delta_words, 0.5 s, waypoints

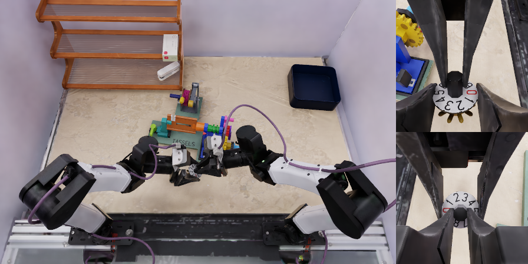R 14 851 337, -95 30 -4, -5 1 100, 16. L 6 874 336, 97 25 4, 4 0 -100, 49. Camera 966, 1 88 48, 100 -1 0

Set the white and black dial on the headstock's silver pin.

R right 0 tipaway 0 close 16 L right 1 up 1 tipaway 0 open 21
